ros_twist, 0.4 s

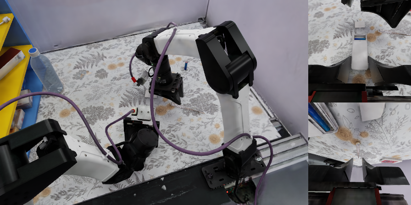R 287 -222 54, -14 -18 -97, 79 -61 0, 31. L 223 -74 23, 85 -40 -36, -42 -91 0, 54. Camera -137 3 702, 55 -17 -82, -31 -95 0

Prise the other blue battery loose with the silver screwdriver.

right_twist: {linear: {x: 0.001, y: -0.001, z: -0.033}, angular: {x: 0.00, y: 0.00, z: 0.00}}
right_gripper: {position: 0.030}
left_twist: {linear: {x: 0.000, y: 0.000, z: 0.000}, angular: {x: 0.00, y: 0.00, z: 0.00}}
left_gripper: {position: 0.040}
